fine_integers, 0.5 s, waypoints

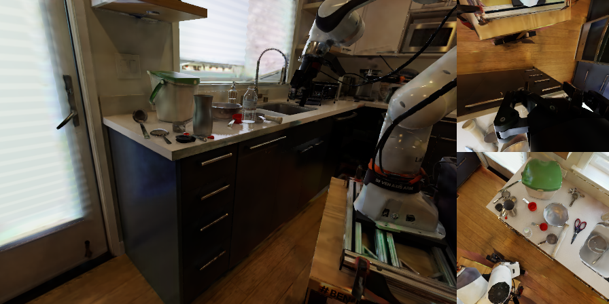R 325 -128 158, 12 31 -94, 25 91 33, 84. Camera 139 747 270, 44 -83 -35, -87 -49 6
32476,-12848,15850,4097,29912,4989,8440

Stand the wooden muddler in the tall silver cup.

39751,-19483,16054,15587,25398,7055,8440
